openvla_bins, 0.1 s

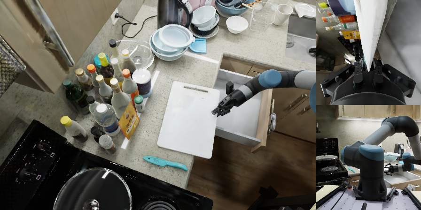R 282 41 985, -82 56 -8, 26 50 83, 35. Camera 901, -1 -47 -88

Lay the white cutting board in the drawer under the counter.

128 128 128 128 128 128 95
